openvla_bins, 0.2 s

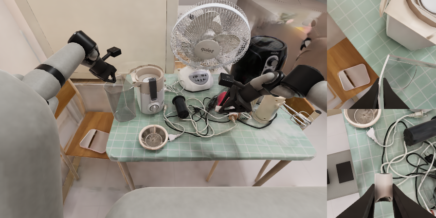R 216 -2 595, -56 47 68, 24 -70 68, 21. L -224 -128 722, 28 38 88, 79 44 -43, 4. Base. Camera 632, 0 -70 -72

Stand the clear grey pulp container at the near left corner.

128 128 128 128 128 128 0 126 127 123 127 127 128 0 128 128 128
